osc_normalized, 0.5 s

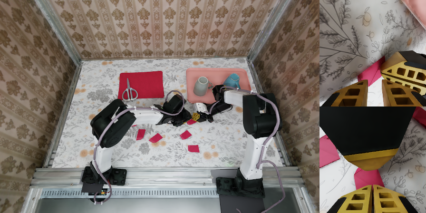R 321 -112 15, -20 74 -64, 97 26 0, 0. L 308 -73 30, 26 -61 -75, 30 -68 66, 14. Camera -93 20 851, 49 6 -87, 8 -100 -2

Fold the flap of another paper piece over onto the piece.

[0.002, -0.003, -0.003, 0.000, 0.000, 0.000, 1.00, 0.023, -0.030, -0.031, 0.000, 0.000, 0.000, 0.68]
